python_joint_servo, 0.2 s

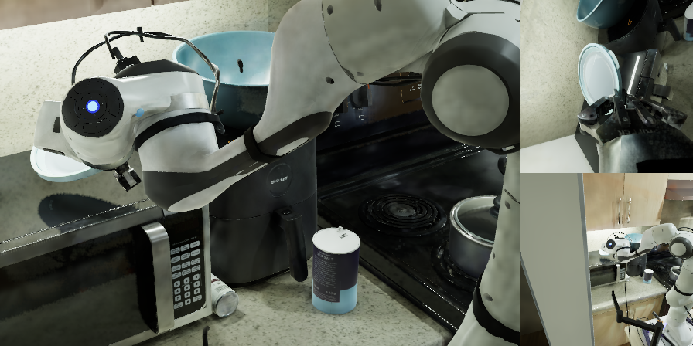R joints 9 0 25 -118 -66 132 -22, 613 256 368, 76 -31 -58, -65 -29 -70, 13. Camera -458 638 904, 76 -46 -45, -52 -85 0
arm.servo_j([0.159, 0.000, 0.430, -2.056, -1.158, 2.305, -0.384])
arm.gripper.move(0.013)

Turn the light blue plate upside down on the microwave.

arm.servo_j([0.222, 0.113, 0.470, -1.924, -1.293, 2.064, -0.488])
arm.gripper.move(0.000)
